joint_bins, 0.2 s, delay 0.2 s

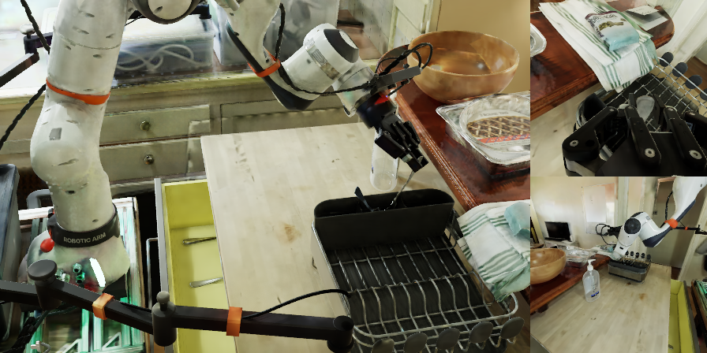R joints -6 18 17 -117 -83 124 -72, 668 -51 258, 45 -71 -54, -73 -64 23, 23. Camera 139 -1070 1007, 17 80 -58, 98 -20 0

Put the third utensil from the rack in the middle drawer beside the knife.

127 128 128 127 127 129 129 0
